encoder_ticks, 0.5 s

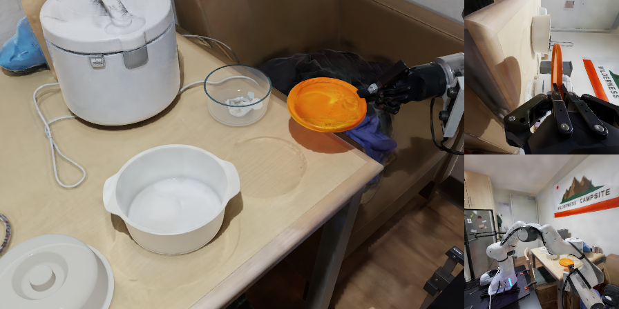R joints -51 51 1 -97 68 83 -63, 525 -231 103, 47 88 -7, 1 8 100, 9. Camera 121 508 758, 51 -47 -72, -68 -73 0
1463,2632,2058,948,2823,2989,1329,9

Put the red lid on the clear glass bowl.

1552,2745,2119,1166,2893,3060,1483,0
